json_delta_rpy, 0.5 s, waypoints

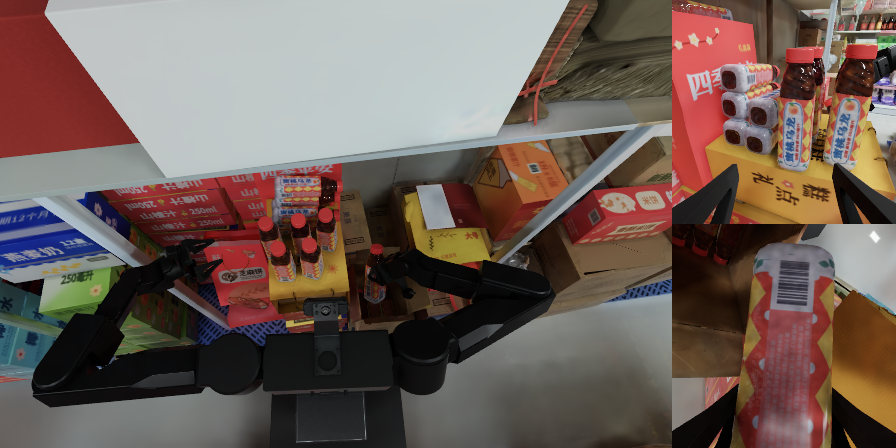R 300 -156 544, 12 49 -86, -57 75 34, 55. L 319 317 730, 42 -91 -1, -91 -42 1, 67. Camera -108 -29 1699, 46 0 -89, -4 -100 -2

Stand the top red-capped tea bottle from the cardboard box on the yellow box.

{"right": {"position": {"x": -1.7, "y": -2.4, "z": 134.6}, "rotation": {"roll": 10.4, "pitch": -24.5, "yaw": 18.6}, "grip": 0.18}, "left": {"position": {"x": 0.0, "y": 0.0, "z": -0.2}, "rotation": {"roll": 0.0, "pitch": 0.0, "yaw": -0.1}, "grip": 0.68}}
